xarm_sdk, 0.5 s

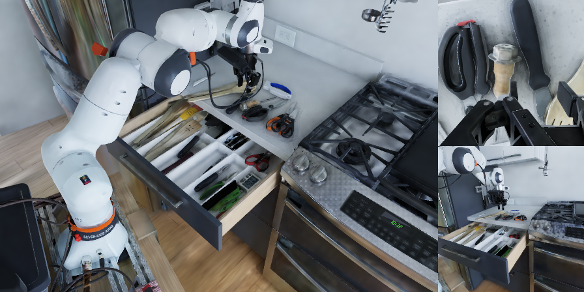R 680 264 79, -2 0 -100, -12 99 0, 49. Camera 33 -660 873, 35 61 -71, 87 -50 0
arm.set_servo_cartesian([680.3, 263.6, 78.8, 179.9, -1.3, -173.3])
arm.set_gripper_position(477)

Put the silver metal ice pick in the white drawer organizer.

arm.set_servo_cartesian([700.6, 225.1, 73.1, 180.0, -4.1, -178.1])
arm.set_gripper_position(479)
